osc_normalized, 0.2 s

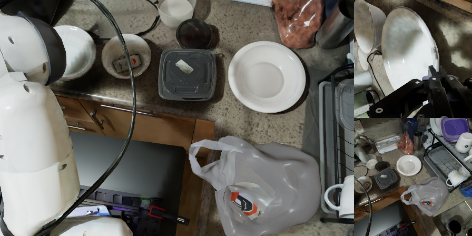R 487 266 72, 23 -71 -67, -23 63 -74, 6. Camera 66 -196 1036, 28 3 -96, 12 -99 0

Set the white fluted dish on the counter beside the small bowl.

[-0.002, -0.002, -0.092, 0.000, 0.000, 0.000, 0.99]
